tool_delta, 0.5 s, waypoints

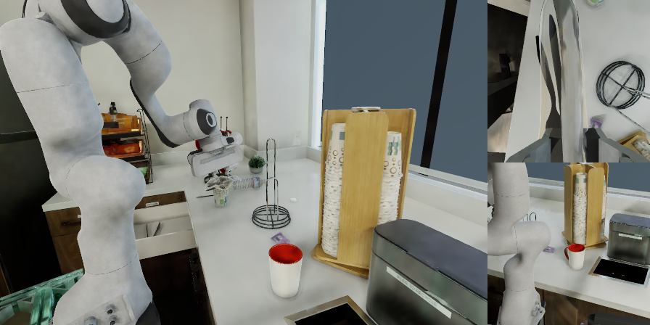R -90 279 839, 24 97 -10, 83 -15 54, 16. Camera 506, -1 26 97, 100 4 0

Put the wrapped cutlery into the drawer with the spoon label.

R670376489510519504497
